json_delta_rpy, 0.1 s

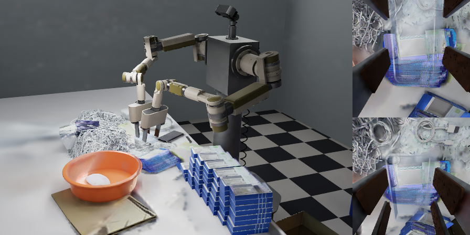R 500 -5 141, 0 1 -100, -91 -42 0, 63. L 473 51 137, 11 -23 -97, -91 -42 0, 75. Camera 948 1738 883, -32 -88 -34, -94 34 0

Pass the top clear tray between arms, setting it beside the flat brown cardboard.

{"right": {"grip": 0.73}, "left": {"rotation": {"roll": 0.0, "pitch": 0.0, "yaw": 0.3}, "grip": 0.83}}
